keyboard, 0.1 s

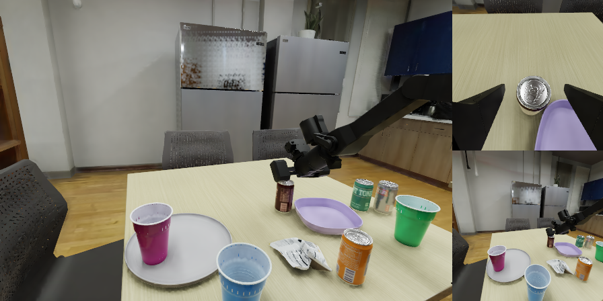R 212 265 673, -26 64 72, 94 0 34, 81. Camera 393, 1 26 96, 100 -3 0

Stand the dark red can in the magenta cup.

> a1 f2 w1
